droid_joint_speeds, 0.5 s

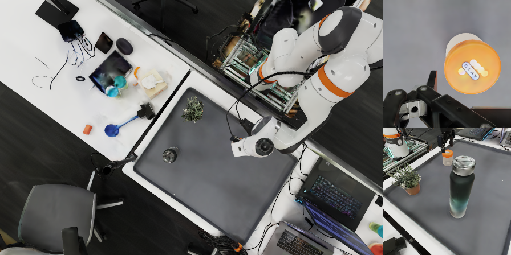R joints -49 -13 66 -152 21 147 -5, 411 98 106, 1 0 -100, -5 100 0, 88. Camera 538 -149 1169, -5 -3 -100, -57 82 0

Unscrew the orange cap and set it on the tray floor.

[-0.16, 0.14, 0.16, -0.02, -0.19, 0.12, 0.14, 0.00]
